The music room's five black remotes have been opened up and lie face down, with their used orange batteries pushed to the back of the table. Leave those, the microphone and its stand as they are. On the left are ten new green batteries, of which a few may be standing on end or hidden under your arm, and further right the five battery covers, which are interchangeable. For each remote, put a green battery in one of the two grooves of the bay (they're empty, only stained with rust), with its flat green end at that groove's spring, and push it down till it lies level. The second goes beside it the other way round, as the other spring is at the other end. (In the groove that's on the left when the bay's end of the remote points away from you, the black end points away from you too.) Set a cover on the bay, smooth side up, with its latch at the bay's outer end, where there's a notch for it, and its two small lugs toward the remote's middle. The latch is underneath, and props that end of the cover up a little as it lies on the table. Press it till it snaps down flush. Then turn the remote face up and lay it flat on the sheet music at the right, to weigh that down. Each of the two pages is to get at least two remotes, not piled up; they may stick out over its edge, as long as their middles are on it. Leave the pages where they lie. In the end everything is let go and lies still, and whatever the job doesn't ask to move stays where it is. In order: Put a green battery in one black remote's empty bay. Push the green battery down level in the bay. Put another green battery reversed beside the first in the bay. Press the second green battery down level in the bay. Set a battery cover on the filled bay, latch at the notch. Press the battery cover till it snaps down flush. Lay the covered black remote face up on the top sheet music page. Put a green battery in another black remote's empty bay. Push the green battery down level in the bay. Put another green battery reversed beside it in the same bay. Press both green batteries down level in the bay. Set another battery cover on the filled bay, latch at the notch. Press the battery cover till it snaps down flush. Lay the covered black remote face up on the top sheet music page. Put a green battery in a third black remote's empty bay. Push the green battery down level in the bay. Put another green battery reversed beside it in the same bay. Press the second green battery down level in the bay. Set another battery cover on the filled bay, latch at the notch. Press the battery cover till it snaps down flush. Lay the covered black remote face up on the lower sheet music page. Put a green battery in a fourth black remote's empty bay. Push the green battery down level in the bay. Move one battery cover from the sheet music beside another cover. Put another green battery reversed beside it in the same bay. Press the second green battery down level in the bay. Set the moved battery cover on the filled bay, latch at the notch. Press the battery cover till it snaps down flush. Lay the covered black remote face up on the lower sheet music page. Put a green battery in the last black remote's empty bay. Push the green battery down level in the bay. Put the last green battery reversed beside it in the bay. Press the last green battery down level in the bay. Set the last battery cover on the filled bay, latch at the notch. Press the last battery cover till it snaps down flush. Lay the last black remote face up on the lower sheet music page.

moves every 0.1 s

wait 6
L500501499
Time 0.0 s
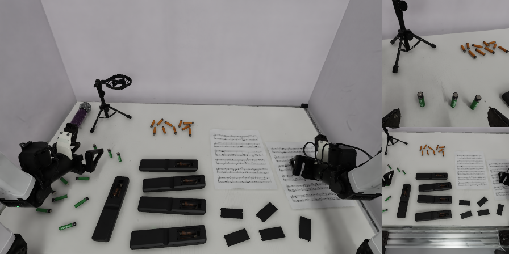C541 R601663387497558581401485507093 L416645387536528589593494464094

L499493499499503502500
L498485499499505505500
L497486493494510508460
L497486490491514511460
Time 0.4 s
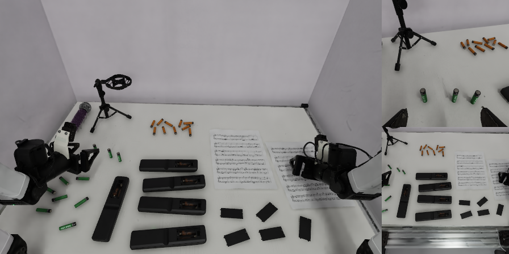C541 R601663387497558581401485507093 L415643386537533587593497462067

L497495486486517513472
L499505480481519514500
L500511475479519515500
L500511473478520515500
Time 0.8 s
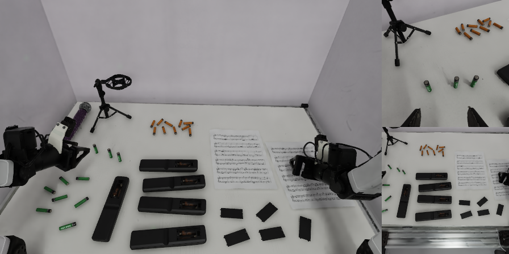C541 R601663387497558581401485507093 L412642383541550576587503451051

L500511472479520515500
L498511471479519514500
L498511470479519514500
L497511470479518514500
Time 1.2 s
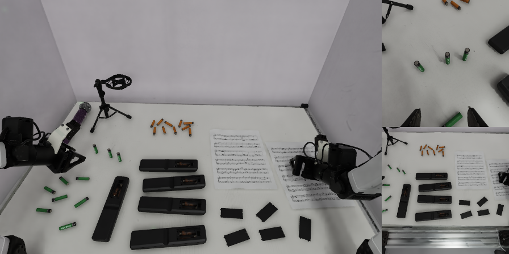C541 R601663387497558581401485507093 L410644377542569559578505438051

L495508472480517515500
L493506473482516516500
L491502474483515517500
L491500475485515517500
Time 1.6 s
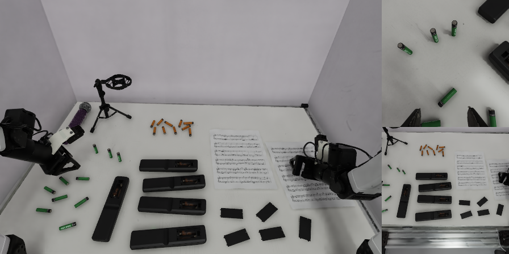C541 R601663387497558581401485507093 L408646371537583542569506427051

L491499476485514517500
L491499477486514518500
L493499478487514518500
L492498479488514519500
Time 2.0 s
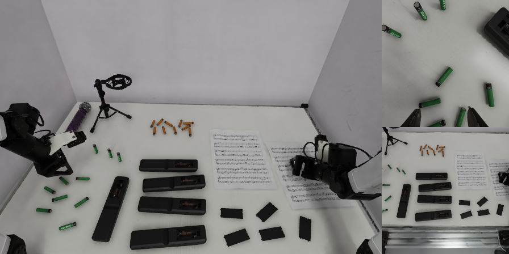C541 R601663387497558581401485507093 L405646366526592528559507420051

L491502479489514519500
L491506480489513520500
L491514481490512519500
L492518483491511518500
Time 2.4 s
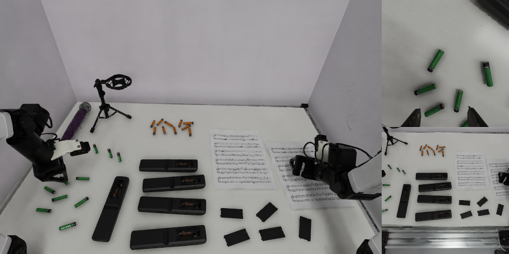C541 R601663387497558581401485507093 L403649361511598518548510413051

L492519485492509515500
L493521483492508512500
L495519485494507510500
L497515488496506508500
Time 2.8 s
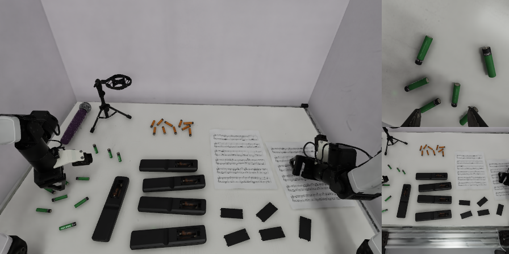C541 R601663387497558581401485507093 L401654358501599512542510410051

L498512491497506507500
L499511493497505506500
L499509494497505505500
L501509492496504504500
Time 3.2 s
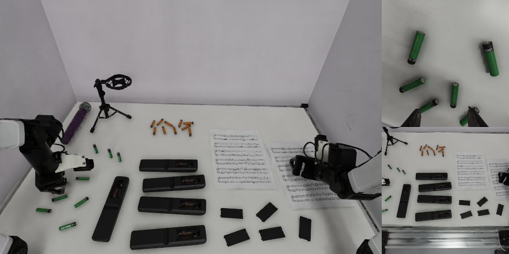C541 R601663387497558581401485507093 L400656357495599511538512408051

L502509491495504503500
L502508490495504502500
L502507491496503501500
L502505492496503501500
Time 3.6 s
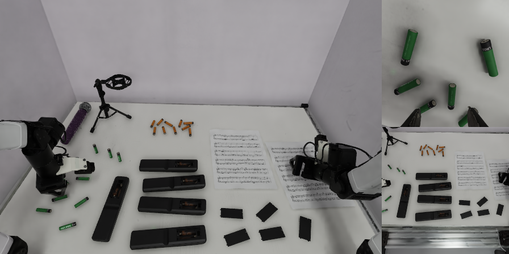C541 R601663387497558581401485507093 L400658355494599509537511408051

L502504494497502501500
L502503494497502500500
L502503495497502500500
L502503494497502500500
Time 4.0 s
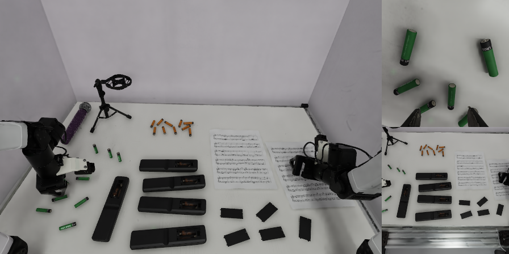C541 R601663387497558581401485507093 L400658355493599509537511408051

L502503494497502500500
L502502495498502500500
L501501496
L501500497
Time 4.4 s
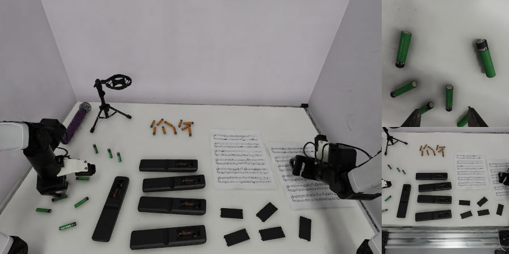C541 R601663387497558581401485507093 L401659355493599508535510407051

L500500498
hold
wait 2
L501501498498500500481
L501503497497500499481
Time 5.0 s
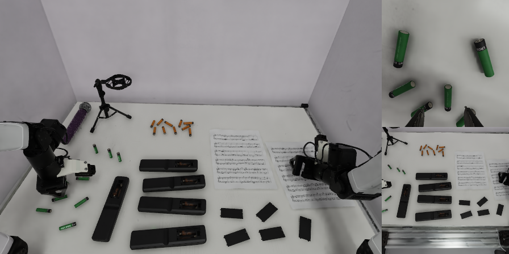C541 R601663387497558581401485507093 L401659354493600507535509407039

L501510498496500499488
L501515500495500499500
L501515501495500499500
L502514503497500499500
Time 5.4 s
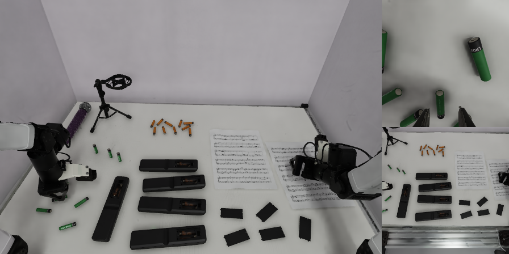C541 R601663387497558581401485507093 L400663352493600500534502406033

L502511506499500499500
L502509507
L502510507500499499500
L502509507500499499500
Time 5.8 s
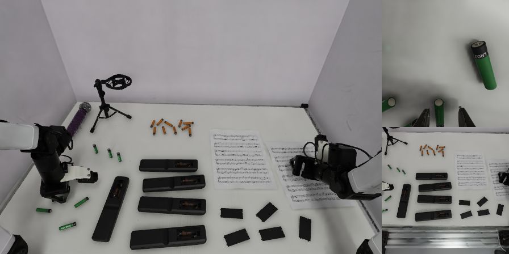C541 R601663387497558581401485507093 L400666352493600497534500406033

L502509506
L502507506500499499500
L502504507
L502503506
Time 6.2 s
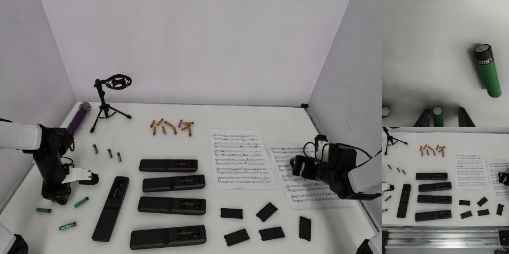C541 R601663387497558581401485507093 L400668352493600495534498406033

L502502506
L502502506
L502502506
L502502506
L502502506
L502502506
L502502506
L502502506
L502502506
L502502506
L502502506
L503491513505499499500
L503480520509499498500
L503465519510499498500
L503451518511500498500
L502457513512500498500
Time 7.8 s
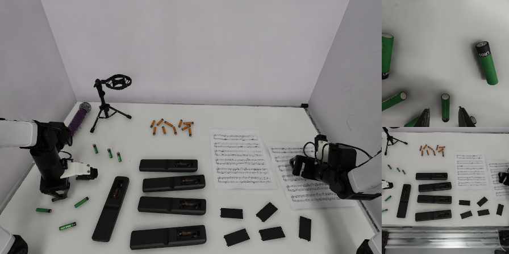C541 R601663387497558581401485507093 L401661355493600501534504406033

L501473505510500499500
L501493499505500499500
L500504497
L500508499500499499500
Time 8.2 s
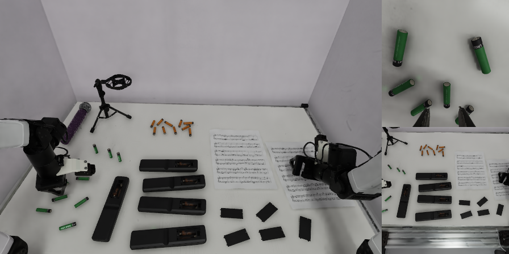C541 R601663387497558581401485507093 L401658354493600505534507406033

L501507503500499499500
L501507506
L501509505500499499500
L501507506
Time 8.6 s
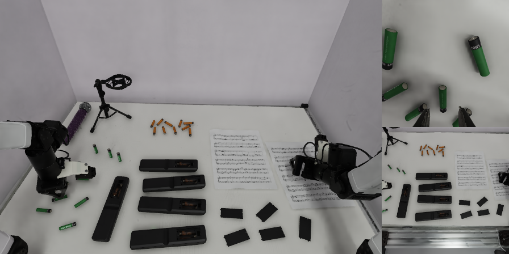C541 R601663387497558581401485507093 L400660353493600502534505406033

L501504505
L501502505
L501501505
L501500506
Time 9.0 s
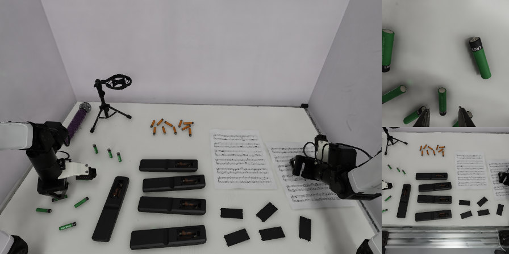C541 R601663387497558581401485507093 L401661353493600502534504406033

L501500506
L501500506
L501500506
L501500505
L501500504
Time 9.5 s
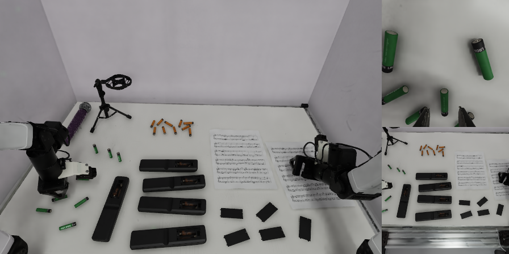C541 R601663387497558581401485507093 L401661354493600503534505406033

L501500502
hold
hold
hold
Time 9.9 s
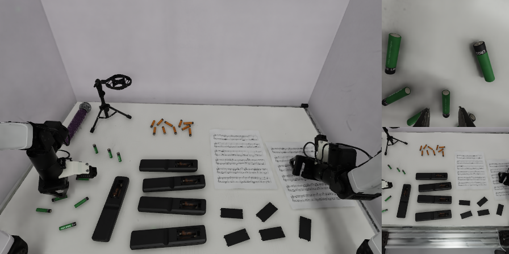C541 R601663387497558581401485507093 L401661354494600504534506406033

hold
L500501500
L500502501
L500508502499499500500
L500512502498499501500
L500512501497499501500
L500511500
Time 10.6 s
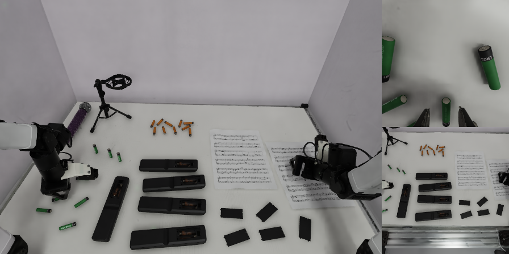C541 R601663387497558581401485507093 L401664355494600501535503406033

L500509500498500501500
L500508501
L499509500497500501500
L500508500
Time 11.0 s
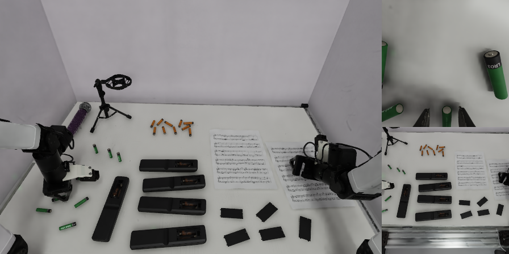C541 R601663387497558581401485507093 L401667355494600499535501406032

L500507500
L500503501
L500502501
L500502500
L500502500
L500502500
L500502500
L500502500
L500502500
L500502500
L500502500
L500502500
L500502500
L500502500
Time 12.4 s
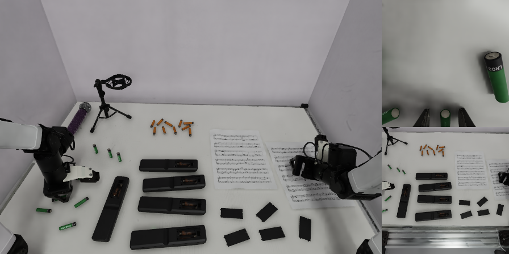C541 R601663387497558581401485507093 L401668354494600498535500406032

L500502500499500500468
L500502500499500500468
L499502501500501501484
L499502502500501501492
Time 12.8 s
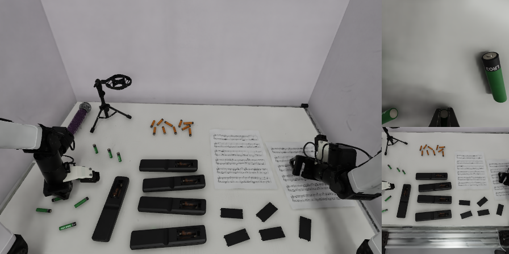C541 R601663387497558581401485507093 L401668354494600497535500406009

L499502502500501501492
L499502502500501501492
L499492507503501501492
L500482512506501501492
L500467511506500500492
L500453509505499500492
L506440510506494499492
L512437505504488497492
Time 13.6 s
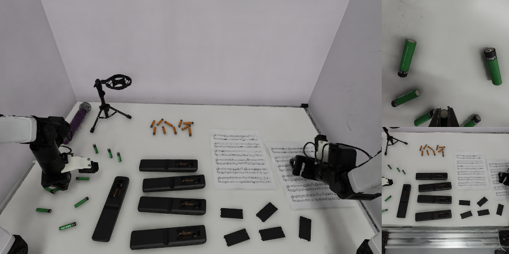C541 R601663387497558581401485507093 L402658358494600503538505408009

L521451501502482494492
L528466498501477491492
L532479498501474490492
L534484501503472489492
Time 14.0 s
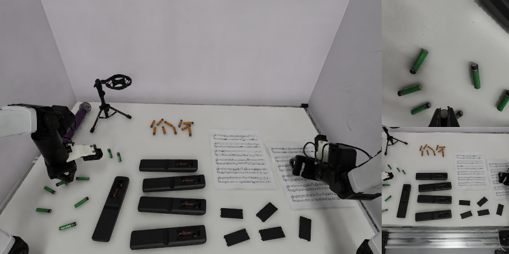C541 R601663387497558581401485507093 L409652359499600503555503416009

L534486504504470489492
L533488506505470489492
L533488509507469490492
L534487512509469490492
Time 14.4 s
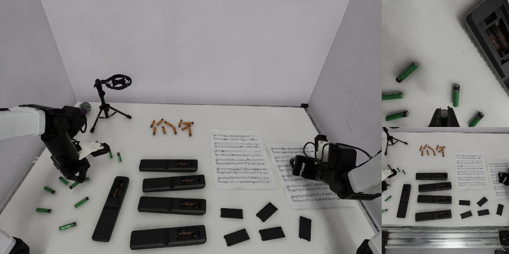C541 R601663387497558581401485507093 L418651359505600505575500433009

L534487512510469490492
L533487512510468490492
L532490511510469490492
L531492511509470491492
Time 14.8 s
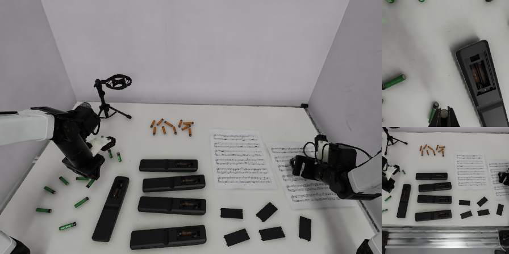C541 R601663387497558581401485507093 L429651361510599513589497455009

L530496512509470493492
L528498513509470495492
L518498512507477497492
L515502511507480498492
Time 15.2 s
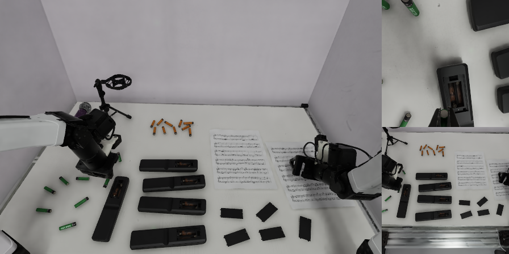C541 R601663387497558581401485507093 L438652363511597520597494476009

L512502511507483499492
L514502510508485499492
L511501509508489500492
L507502508507491500492
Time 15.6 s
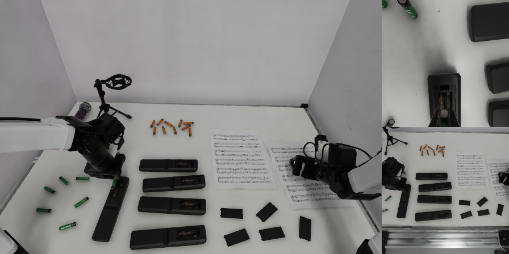C541 R601663387497558581401485507093 L442654364510596525599493487009

L504501507506494501492
L504502506505496501492
L504503506505497502492
L504503505505498502492
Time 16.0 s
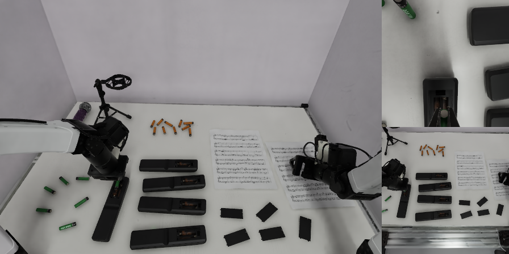C541 R601663387497558581401485507093 L444656364508596527599494491009

L502502504504500502492
L500500502504501503492
L499497503504501502492
L499496503504501502492
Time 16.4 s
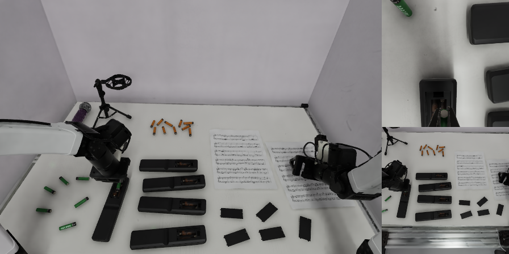C541 R601663387497558581401485507093 L444657364507596527599495490009

L499495504503501502492
L499495504503501502492
L499495504503501502492
L499495504503501501492
